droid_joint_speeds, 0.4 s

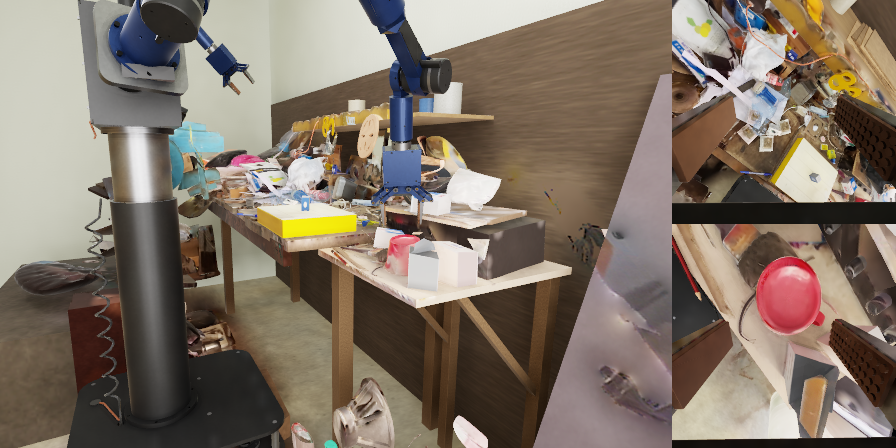R joints -19 17 -93 106 47 -32, 481 -390 91, 19 21 -96, 85 -53 5, 74. L joints -67 -33 -124 91 -112 113, 370 539 504, 69 6 -72, 53 -71 46, 75. Camera -75 -1147 261, 44 88 -18, 89 -45 0

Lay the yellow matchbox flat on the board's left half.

[0.00, 0.00, 0.00, 0.00, 0.00, 0.00, 0.00, 0.78, 0.93, 0.58, -0.29, 0.53, -0.88, 0.01]
